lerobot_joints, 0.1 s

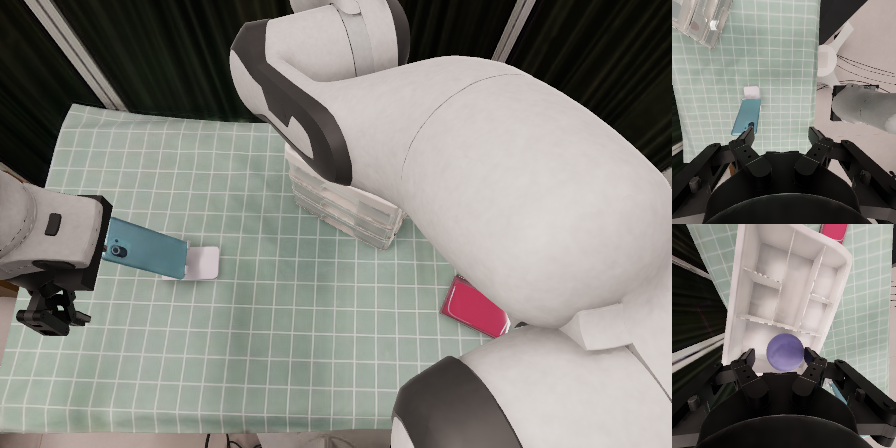R joints 13 18 5 -103 -2 122 79, 607 -55 242, 1 0 -100, -97 25 -1, 76. L joints -1 -41 0 -155 0 111 45, 320 245 310, -3 0 -100, -100 1 3, 85. Camera 175 -64 878, 37 0 -93, 1 -100 0
{"right_j1.pos": 13.2, "right_j2.pos": 18.3, "right_j3.pos": 4.9, "right_j4.pos": -103.2, "right_j5.pos": -1.8, "right_j6.pos": 121.7, "right_j7.pos": 78.7, "right_grip.pos": 90, "left_j1.pos": -0.8, "left_j2.pos": -41.4, "left_j3.pos": 0.0, "left_j4.pos": -154.6, "left_j5.pos": -0.1, "left_j6.pos": 111.5, "left_j7.pos": 45.0, "left_grip.pos": 100}

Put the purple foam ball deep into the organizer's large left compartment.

{"right_j1.pos": 13.0, "right_j2.pos": 15.7, "right_j3.pos": 4.9, "right_j4.pos": -100.1, "right_j5.pos": -1.3, "right_j6.pos": 115.5, "right_j7.pos": 78.1, "right_grip.pos": 90, "left_j1.pos": -0.8, "left_j2.pos": -41.4, "left_j3.pos": 0.0, "left_j4.pos": -154.6, "left_j5.pos": -0.1, "left_j6.pos": 111.5, "left_j7.pos": 45.0, "left_grip.pos": 100}
